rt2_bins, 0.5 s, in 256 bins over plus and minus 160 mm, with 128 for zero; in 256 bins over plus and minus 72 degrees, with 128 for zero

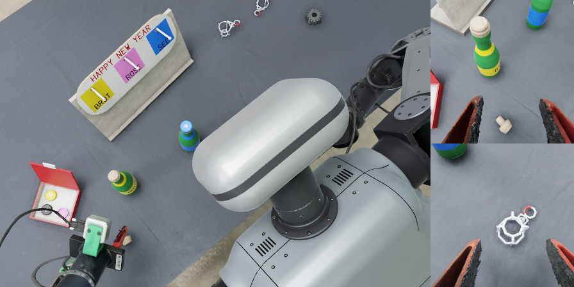R 226 -163 68, 57 30 -76, 46 -89 0, 52. L 254 269 190, 40 -58 -71, -82 -57 0, 46. Camera 90 121 1064, 18 -15 -97, -64 -76 0

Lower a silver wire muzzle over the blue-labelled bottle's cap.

0 136 131 117 128 128 128 97 128 129 128 128 128 128 117
